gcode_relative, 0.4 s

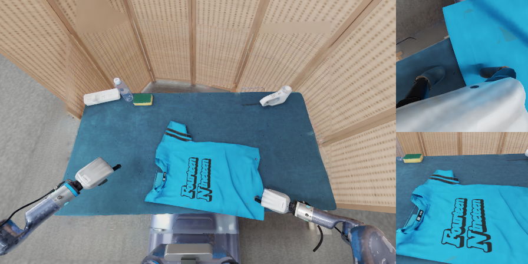R 208 -351 24, 0 -1 -100, 39 92 -1, 53, tips 13 84 135, 4 130 153, -5 80 82, -21 79 76, -36 78 70. L 301 358 158, 5 -3 -100, 78 -62 6, 54, tips -9 84 134, 3 132 153, 12 75 84, 26 81 77, 40 82 66. Camera 227 -18 859, 37 0 -93, 2 -100 1

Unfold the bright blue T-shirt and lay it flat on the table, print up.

T1 G91 G1 X0.8 Y2.8 Z-9.6 A0.4 B-0.4 C0.0 S60.1
T2 G91 G1 X-0.4 Y0.1 Z-0.4 A0.0 B0.0 C0.0 S60.2
